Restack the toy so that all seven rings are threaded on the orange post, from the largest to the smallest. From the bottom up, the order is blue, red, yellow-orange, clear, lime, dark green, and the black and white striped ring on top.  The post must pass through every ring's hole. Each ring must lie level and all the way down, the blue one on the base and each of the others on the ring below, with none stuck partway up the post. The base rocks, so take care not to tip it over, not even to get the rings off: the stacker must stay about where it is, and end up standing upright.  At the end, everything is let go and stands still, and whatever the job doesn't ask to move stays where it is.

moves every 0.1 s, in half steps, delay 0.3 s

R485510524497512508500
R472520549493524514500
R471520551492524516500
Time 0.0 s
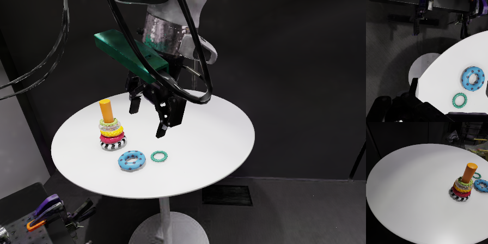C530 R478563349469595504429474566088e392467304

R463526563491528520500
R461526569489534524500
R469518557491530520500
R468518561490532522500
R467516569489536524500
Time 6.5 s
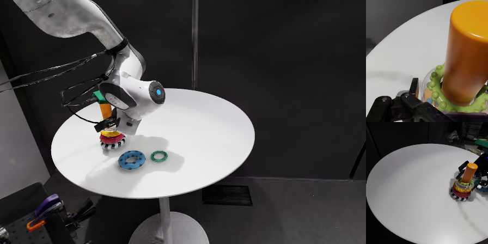C530 R421610433433558546558503581088e412483345

R510504501
R504502501502498501482
R500500500502498501482
R497498501501498503485
R496496499499498502486
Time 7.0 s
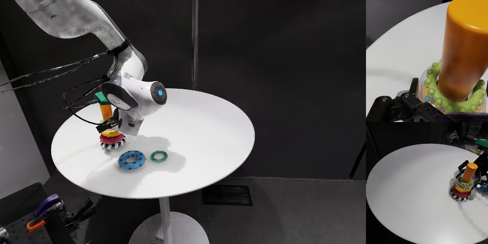C530 R423611433433558547557500582086e413483345

R496496499499498502486
R496496499
R499498497
hold
hold
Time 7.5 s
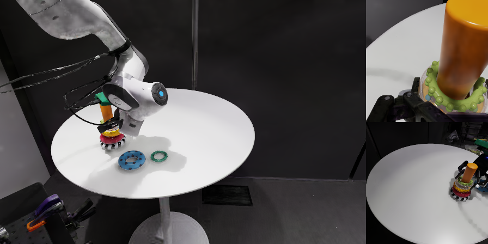C530 R423611434433558546556499583085e413483346

R498480487
R495462477
R497432480
R496406482
R492376487
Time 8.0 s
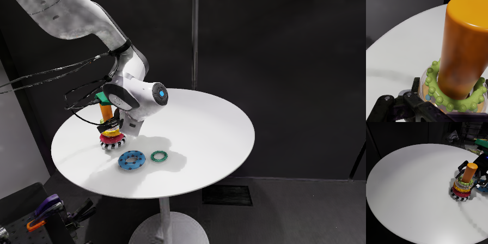C530 R423611433432557546556500583085e412482345

R489358490
R486348491496506499490
R486348491496506499490
R486392486496506499490
R485438484
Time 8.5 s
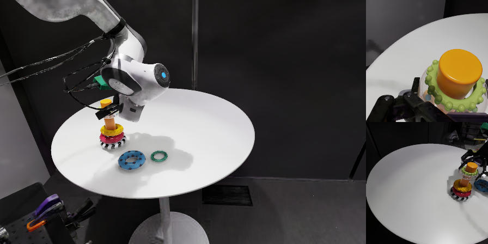C530 R424591434431557546555499584085e408477338

R485476482
R485498482495502502490
R488502485495502502490
R490500488
R493496491
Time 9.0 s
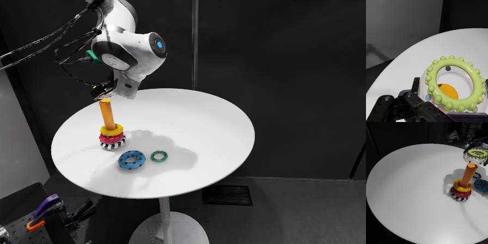C530 R423578434432557547555498583085e402472329

R494494494
R497492497
R498494499
hold
hold
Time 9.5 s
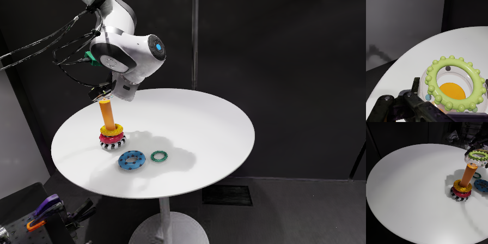C530 R422578432432557546556500583085e402472329

hold
R499504502
R501504503
R501504503
R503502503
R503502503
R503502503
R503502503
R497500473
R490498443
R484494420
